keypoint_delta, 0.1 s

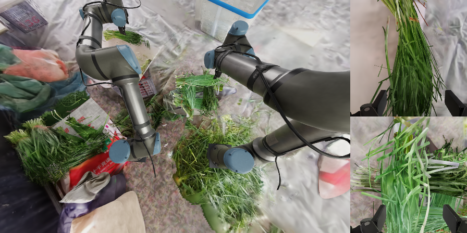R 287 635 529, 0 100 1, -1 1 -100, 87. L -408 559 909, -22 90 38, 27 -32 91, 87. Camera 946, -2 96 28, 100 2 0

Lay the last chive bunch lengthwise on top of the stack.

R619455460501500504500499495 L500500500502499504499502496
